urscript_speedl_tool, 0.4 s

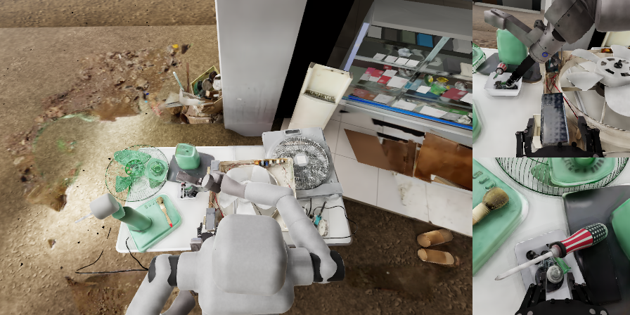R -244 1160 401, -55 82 16, 28 0 96, 32. L -123 1069 192, 7 28 96, 99 -17 -2, 69. Camera 1195, 0 89 46, 100 0 0

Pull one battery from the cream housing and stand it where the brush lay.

speedl(in_tool([0.031, -0.015, -0.124, 0.01, -0.08, 0.01]), a=5) # right
rq_move(159) # right
speedl(in_tool([0.000, 0.000, 0.000, 0.00, 0.00, 0.00]), a=5) # left
rq_move(0) # left
